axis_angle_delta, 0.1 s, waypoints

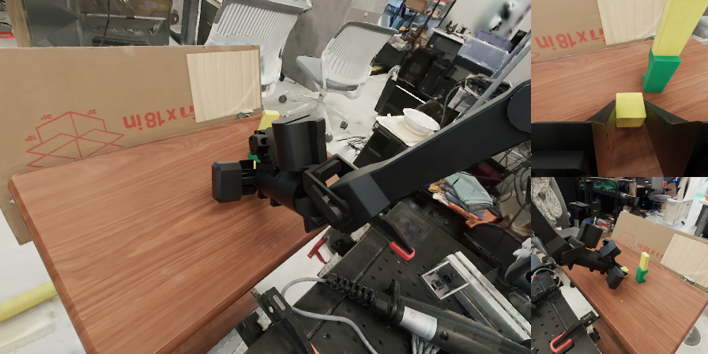R 564 -10 29, 80 -27 -54, -31 -95 1, 25. Camera 313 308 367, 43 -64 -64, -64 -71 28

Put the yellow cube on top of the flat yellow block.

position: 0.0 -0.1 4.4; rotation: 0.15 -0.64 -0.76 0.3; gripper: 0.0
